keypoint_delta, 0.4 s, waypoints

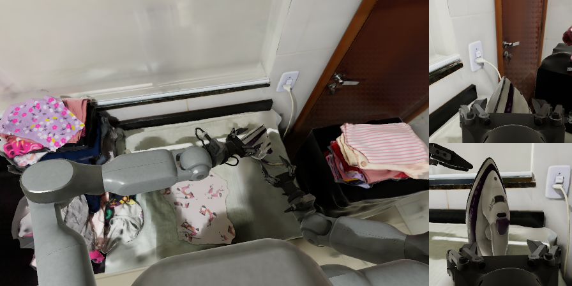R 234 859 390, -37 19 91, 93 0 37, 89. L 149 731 430, 72 37 58, 63 0 -78, 80. Camera 958, 0 88 48, 100 0 0

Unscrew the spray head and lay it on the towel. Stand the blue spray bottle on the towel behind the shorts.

R497485487502501499493502497 L486485491490500512508500490
